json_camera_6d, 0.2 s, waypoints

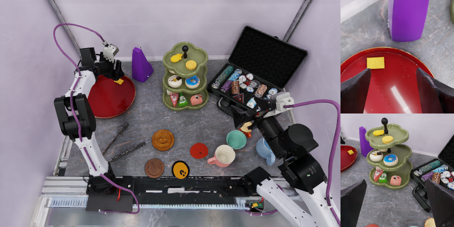R 245 -34 671, -36 -83 43, 93 -31 18, 87. L -268 -218 1051, 46 -35 81, 84 47 -27, 64. Camera 954, -3 -49 -87
{"right": {"position": [0.245, -0.034, 0.671], "rotation": [0.019, -0.468, -0.883, 0.934, -0.308, 0.183], "gripper": 0.087}, "left": {"position": [-0.268, -0.218, 1.051], "rotation": [0.289, -0.807, -0.515, 0.839, 0.472, -0.271], "gripper": 0.064}}

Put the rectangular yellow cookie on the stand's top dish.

{"right": {"position": [0.245, -0.034, 0.671], "rotation": [0.020, -0.468, -0.884, 0.934, -0.308, 0.184], "gripper": 0.087}, "left": {"position": [-0.302, -0.206, 1.096], "rotation": [0.273, -0.837, -0.475, 0.848, 0.443, -0.293], "gripper": 0.070}}
